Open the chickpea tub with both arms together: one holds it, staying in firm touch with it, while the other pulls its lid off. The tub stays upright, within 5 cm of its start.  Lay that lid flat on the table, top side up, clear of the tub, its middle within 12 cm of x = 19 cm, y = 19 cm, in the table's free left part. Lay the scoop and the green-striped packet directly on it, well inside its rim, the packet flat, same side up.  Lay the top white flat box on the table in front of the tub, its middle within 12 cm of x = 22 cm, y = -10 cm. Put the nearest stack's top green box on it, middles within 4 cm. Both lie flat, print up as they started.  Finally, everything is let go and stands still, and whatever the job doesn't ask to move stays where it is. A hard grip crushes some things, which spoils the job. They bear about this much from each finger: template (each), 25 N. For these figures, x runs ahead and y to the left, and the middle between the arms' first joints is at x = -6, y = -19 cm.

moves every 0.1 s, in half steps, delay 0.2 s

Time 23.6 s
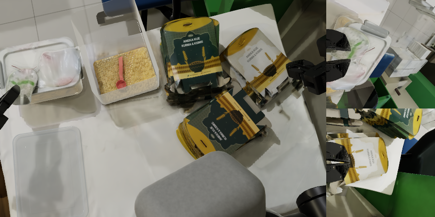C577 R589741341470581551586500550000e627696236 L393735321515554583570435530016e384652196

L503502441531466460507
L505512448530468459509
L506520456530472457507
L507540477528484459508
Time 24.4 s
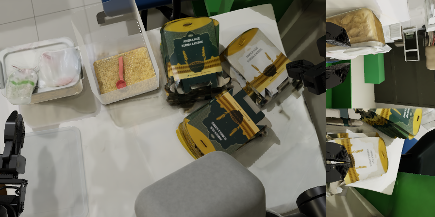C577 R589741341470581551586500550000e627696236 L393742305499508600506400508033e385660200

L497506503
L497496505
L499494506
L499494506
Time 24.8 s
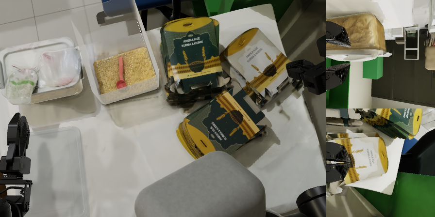C577 R589741341470581551586500550000e627696236 L394746305499504600500400504035e386664206

L499494506
L499494506
L497496503
L499496504
L499498504
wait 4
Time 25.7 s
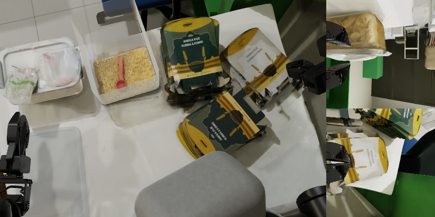C577 R589741341470581551586500550000e627696236 L394746306499503600500400503035e386665206

L500498520
L499498541500496500500
L502496548
L505498540
L499500533
L499502531
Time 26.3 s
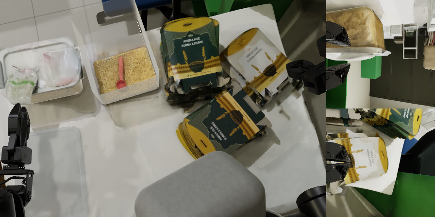C577 R589741341470581551586500550000e627696236 L393745313497503600500400503035e386666209

L500500516500500500494e503510497
L503500505500500500494e501508488
L497504495498500500488
L501504496498500500488
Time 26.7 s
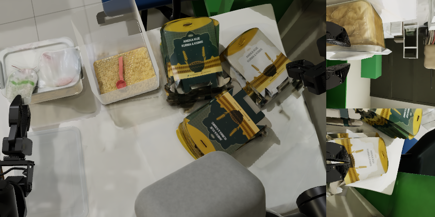C577 R589741341470581551586500550000e627696236 L393745318497503600500400503033e387667212

L500502498500500500488
L500504498500500500488
L500504498498500500489
L502502498498500500490
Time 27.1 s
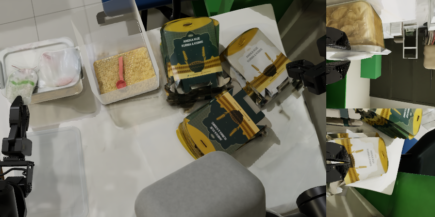C577 R589741341470581551586500550000e627696236 L393745318497503600500400503019e387668211

L500502498500500500492
L500500500500500500493
L500502500500500500494
L500500500500500500495
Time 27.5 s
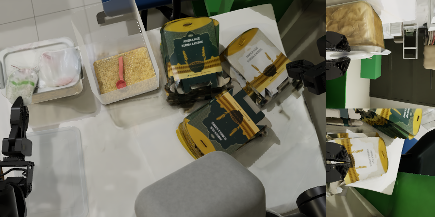C577 R589741341470581551586500550000e627696236 L393745318497503600500400503010e387668210

L500500500500500500495
L500500500500500500504
hold
hold
hold
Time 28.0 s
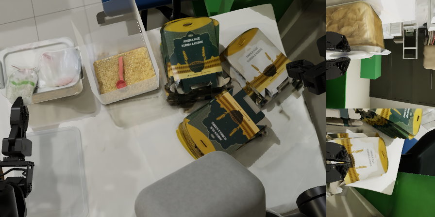C577 R589741341470581551586500550000e627696236 L393745318497503600500400503009e387667210

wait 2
L500484490
L502466482
L499466457
L498474434
L500492400
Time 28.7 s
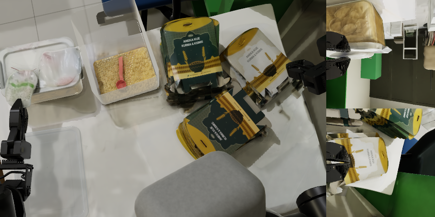C577 R589741341470581551586500550000e627696236 L394742314497504600500400504009e386665206

L503504378498500502500
L511524369490504500500
L518532373488506499500
L525544379484508500500
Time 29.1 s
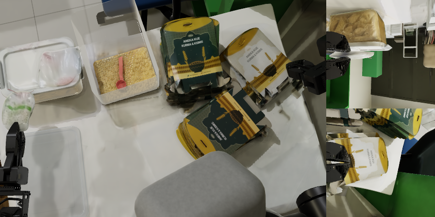C577 R589741341470581551586500550000e627696236 L395740294498504600501400504009e385659196

L532554382481512502500
L532554382482512500500
L530556382480512500500
L528552392481510502500
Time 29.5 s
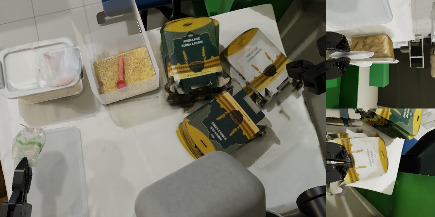C577 R589741341470581551586500550000e627696236 L401749270505515599502401515009e386655189

L526548401483510502500
L522542431487508501500
L512536456490504500500
L507534479494502501500
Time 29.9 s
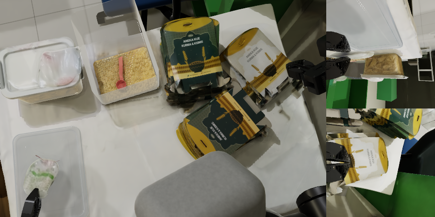C577 R589741341470581551586500550000e627696236 L406759249512527596504404526009e386656188

L502536490496502501500
L505532497492502500500
L502528498489500502500
L500520500483500502514
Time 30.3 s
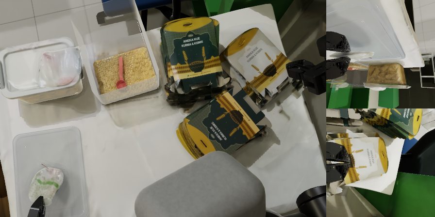C577 R589741341470581551586500550000e627696236 L408766245514532594505405532009e386659190

L500520502477500503500
L497506505481498504500
L496502507485500503495
L497498505493500503493
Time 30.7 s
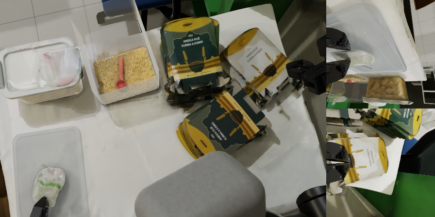C577 R589741341470581551586500550000e627696236 L408772244513546588507411545020e386657188

L497496505500500502494
L499498504
L499498504
L499498504
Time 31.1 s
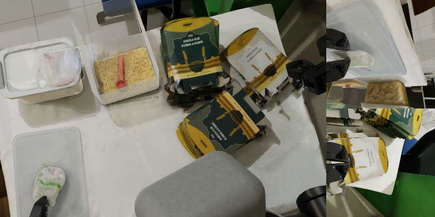C577 R589741341470581551586500550000e627696236 L408772244513550585508414550017e387654186

L499498504
L499498504
hold
hold
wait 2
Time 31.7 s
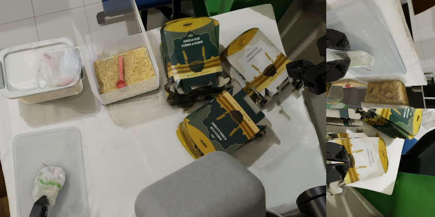C577 R589741341470581551586500550000e627696236 L408772245513550586508413549016e387653186

L498498500500500500508
L499496496500500500508
L497494477500498498506
L495496458
L494492445
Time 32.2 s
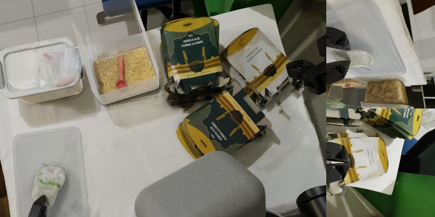C577 R589741341470581551586500550000e627696236 L407771244513549586508413549021e387653185

L491484447
L501458486497506505500
L514436520495510511500
L529432570497520524500
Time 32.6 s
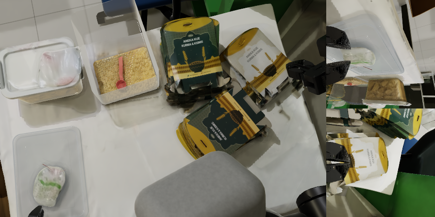C577 R589741341470581551586500550000e627696236 L407768237513550585509414549023e388649182

L547446601494532536500
L558448617495538540500
L558448615493538539500e507484489
L558450615494538538500e503498497
